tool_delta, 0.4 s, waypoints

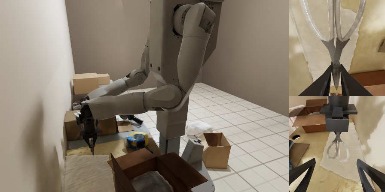R -344 550 949, 34 37 -86, -93 1 -37, 89. L -289 581 802, 3 100 -6, 93 -1 36, 19. Base. Camera 745, 0 34 94, 100 0 0

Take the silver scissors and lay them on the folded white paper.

R500500500500500500501 L506505492500500500481 B500500500
